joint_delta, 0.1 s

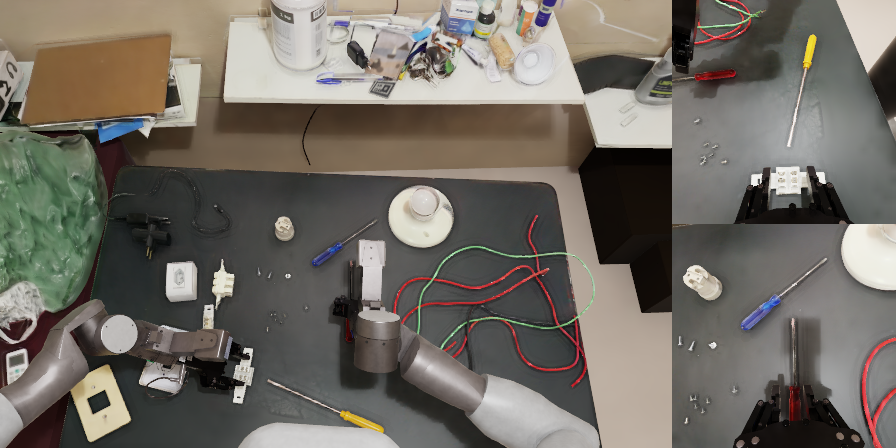R joints 27 30 -58 -112 98 25 -78, 409 -60 53, 52 12 -85, -4 -98 -17, 26. L joints -56 74 89 -109 -30 0 -51, 280 150 67, -11 -69 -72, -99 17 0, 40. Camera 48 -16 1198, 42 -1 -91, -2 -100 0

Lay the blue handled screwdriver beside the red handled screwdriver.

R501544528461538517494501 L499467493512477547536494
